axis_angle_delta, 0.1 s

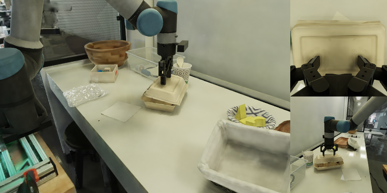R 525 -165 102, 0 0 -100, -89 -45 0, 76. Camera -61 -685 417, 59 67 -45, 74 -68 -3

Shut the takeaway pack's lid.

position: -0.1 0.3 -0.5; rotation: -0.39 0.90 0.19 0.1; gripper: 7.6
